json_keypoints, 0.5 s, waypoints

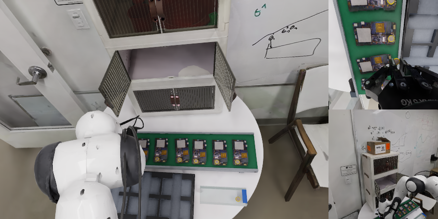R 525 234 98, -1 1 -100, -100 -7 1, 20. Camera 166 -185 1166, 50 20 -84, 14 -98 -15
{"arm": {"points": [525.6, 232.6, 218.1, 544.5, 235.5, 98.0, 504.9, 232.8, 98.3]}}

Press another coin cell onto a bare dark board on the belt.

{"arm": {"points": [541.1, 273.7, 198.3, 551.0, 275.4, 78.3, 531.5, 271.0, 78.3]}}
